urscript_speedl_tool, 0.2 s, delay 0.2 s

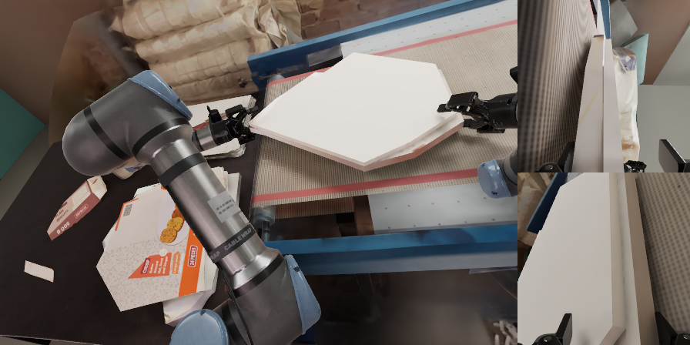R 273 653 605, -57 48 66, 56 82 -12, 74. L -236 642 795, 97 8 24, 8 -100 3, 76. Camera 899, -27 73 63, 94 35 0

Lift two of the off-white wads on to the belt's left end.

speedl(in_tool([-0.006, 0.016, -0.035, 0.00, 0.00, 0.00]), a=5) # right
rq_move(42) # right
speedl(in_tool([-0.001, -0.018, 0.017, 0.46, -0.01, 0.01]), a=5) # left
rq_move(20) # left
